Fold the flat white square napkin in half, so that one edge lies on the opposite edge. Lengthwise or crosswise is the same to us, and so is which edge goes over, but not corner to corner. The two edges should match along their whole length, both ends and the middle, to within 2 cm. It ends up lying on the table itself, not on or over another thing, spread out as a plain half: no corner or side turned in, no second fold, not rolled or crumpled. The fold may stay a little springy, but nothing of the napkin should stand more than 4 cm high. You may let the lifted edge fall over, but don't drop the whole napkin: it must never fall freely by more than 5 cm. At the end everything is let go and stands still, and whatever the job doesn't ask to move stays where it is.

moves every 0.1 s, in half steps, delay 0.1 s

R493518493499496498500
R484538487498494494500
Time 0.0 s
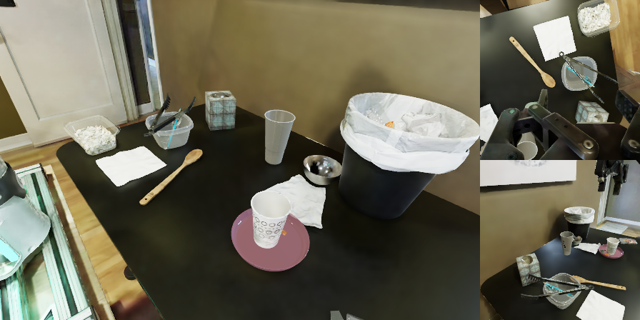C534 R448507418479597512454479586089e389437314

R472574476496486491490
R461604464494480484490
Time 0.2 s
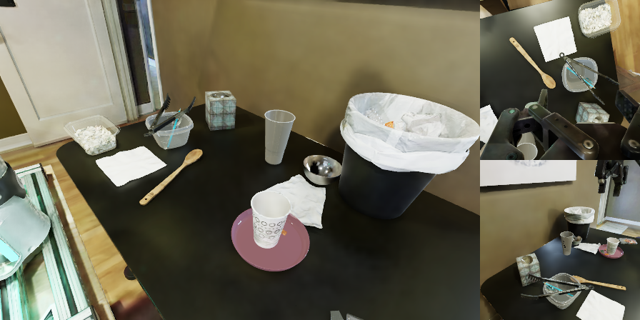C534 R447509418479597512453479586088e389437314

R454632449494476480484
R448648441494476477493
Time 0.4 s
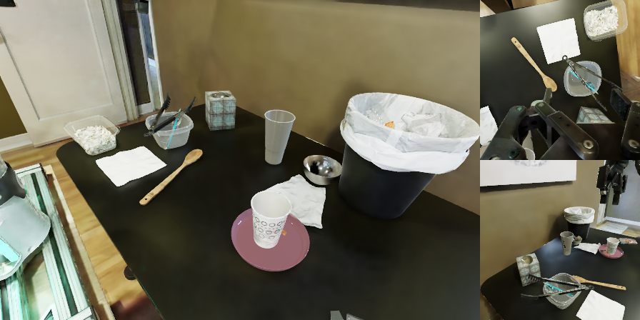C534 R443519417481598508448483584078e387437313

R450658437496476476486
R453662438496476476492
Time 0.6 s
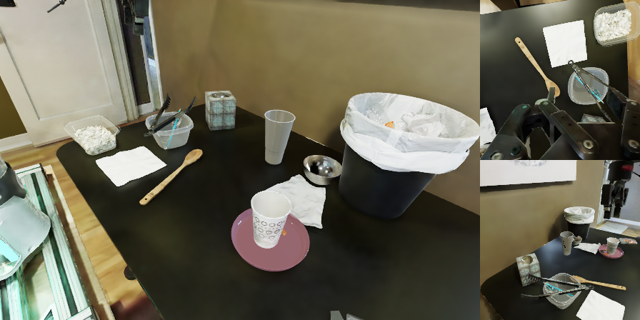C534 R439531414485599505442487581070e386438311

R460664440497478478485
R465664444495478479492
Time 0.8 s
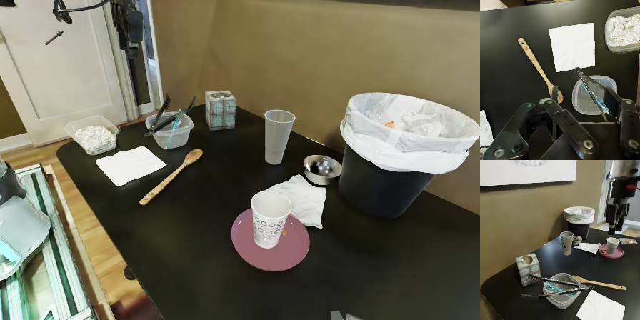C534 R435544410489599503438491578062e384438310

R472666451498480482486
R478668460497482485493
